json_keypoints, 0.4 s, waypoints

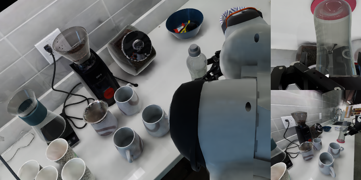R 619 148 102, 24 79 -56, -96 28 -1, 88. Camera -1 -1 846, 54 39 -75, 23 -92 -31
{"arm": {"points": [590.5, 52.4, 169.4, 670.9, 132.4, 102.7, 567.3, 162.9, 101.8]}}

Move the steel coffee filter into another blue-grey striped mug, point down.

{"arm": {"points": [556.0, 6.0, 237.3, 634.3, 86.8, 169.1, 530.6, 116.8, 171.1]}}
